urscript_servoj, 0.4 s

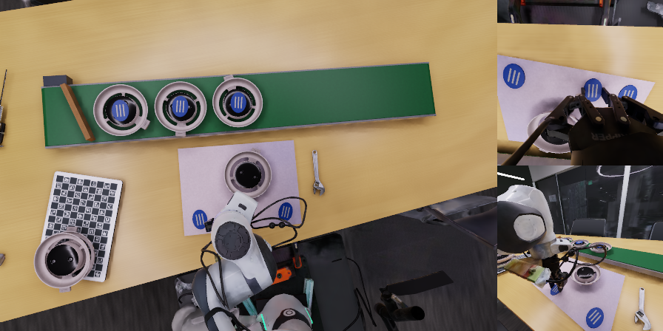R joints 7 -4 18 -160 2 156 13, 349 158 15, 0 0 -100, -17 99 -1, 44. Camera 459 171 893, 5 -10 -99, -8 -99 9
servoj([0.1190, -0.0757, 0.3158, -2.7857, 0.0311, 2.7273, 0.2194])
rq_move(126)

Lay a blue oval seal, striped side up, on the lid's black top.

servoj([0.0893, -0.1709, 0.2454, -2.6540, 0.0532, 2.4938, 0.1751])
rq_move(242)
